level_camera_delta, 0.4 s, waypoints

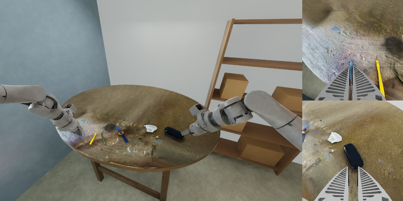R 203 512 520, -27 82 50, 88 0 48, 25. L -448 579 573, 0 92 40, 100 -1 2, 5. Base. Camera 609, 1 50 87, 100 -1 0

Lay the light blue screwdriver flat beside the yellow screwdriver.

R499500501500500500499 L499504500500500500495 B500500500
